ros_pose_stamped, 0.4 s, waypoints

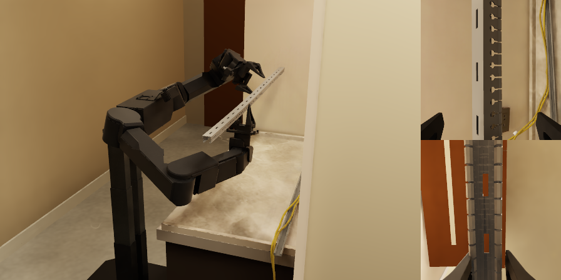R 520 -62 347, -1 25 97, -100 0 -1, 26. L 497 194 366, 81 -41 -42, -46 0 -89, 79. Base. Camera 943 -1593 805, -32 88 -34, 94 34 0
right_pose: {position: {x: 0.5201, y: -0.0616, z: 0.3474}, orientation: {x: -0.090, y: 0.085, z: 0.702, w: 0.701}}
right_gripper: {position: 0.0262}
left_pose: {position: {x: 0.4970, y: 0.1944, z: 0.3655}, orientation: {x: -0.514, y: 0.668, z: -0.485, w: 0.232}}
left_gripper: {position: 0.0789}
base: {forward: 0.0000, left: 0.0000, turn_left: 0.000}

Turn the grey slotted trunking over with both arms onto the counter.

right_pose: {position: {x: 0.5199, y: -0.0615, z: 0.3477}, orientation: {x: -0.090, y: 0.084, z: 0.702, w: 0.701}}
right_gripper: {position: 0.0000}
left_pose: {position: {x: 0.5054, y: 0.1597, z: 0.3742}, orientation: {x: -0.598, y: 0.704, z: -0.374, w: 0.078}}
left_gripper: {position: 0.0801}
